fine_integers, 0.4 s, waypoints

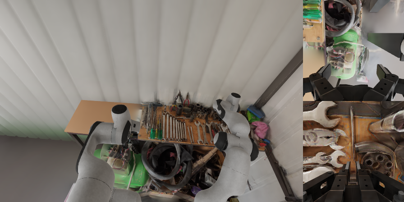R 737 -520 40, 1 1 -100, 100 -3 1, 11. L 327 249 304, 0 -1 -100, -100 -1 0, 85. Camera -63 76 1146, 66 5 -75, 8 -100 1
73681,-51989,4008,22556,21861,137,1082,32697,24924,30378,22312,-22029,70,8498

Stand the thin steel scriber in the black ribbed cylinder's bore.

73712,-52162,3385,22516,21986,43,1130,32696,24923,30376,22312,-22028,69,8499
